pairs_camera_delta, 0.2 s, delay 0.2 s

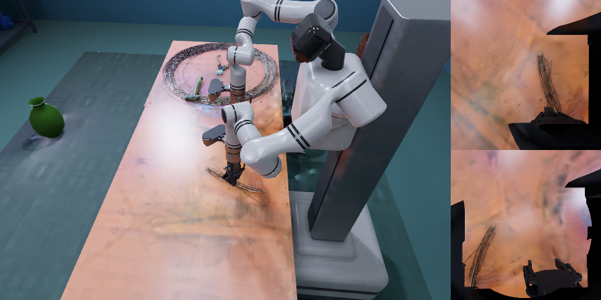R 46 -91 1253, 0 70 72, 15 -71 69, 61. L 29 122 1123, 0 71 71, 76 -46 46, 1. Camera 930, 0 -70 -71

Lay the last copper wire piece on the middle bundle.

R: position x=+3 y=-31 z=+19 rotation rx=-0.1 ry=-1.1 rz=-1.1 grip=+1 | L: position x=+1 y=-16 z=+19 rotation rx=+0.2 ry=-5.6 rz=-5.3 grip=-1
